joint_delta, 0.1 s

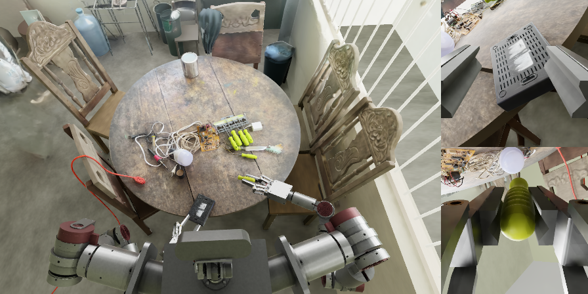R joints 84 -92 -64 -108 76 71 124, 358 -147 173, 52 82 -24, -78 57 26, 21. L joints 60 88 49 -110 48 123 -81, 202 111 79, 82 -45 -34, -57 -67 -48, 54. Camera -112 -18 1276, 51 -1 -86, -5 -100 -1

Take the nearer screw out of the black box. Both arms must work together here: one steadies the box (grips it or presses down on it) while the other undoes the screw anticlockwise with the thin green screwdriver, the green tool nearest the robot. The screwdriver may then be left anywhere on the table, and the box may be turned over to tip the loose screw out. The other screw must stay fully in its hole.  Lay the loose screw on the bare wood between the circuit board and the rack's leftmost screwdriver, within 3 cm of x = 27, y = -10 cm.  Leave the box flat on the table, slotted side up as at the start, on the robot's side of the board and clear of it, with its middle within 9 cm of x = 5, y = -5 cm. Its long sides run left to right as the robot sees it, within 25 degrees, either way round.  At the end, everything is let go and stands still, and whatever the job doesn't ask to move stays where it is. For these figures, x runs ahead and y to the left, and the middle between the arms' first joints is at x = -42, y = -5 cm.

R500500500500500500500479 L510508526560488500529501
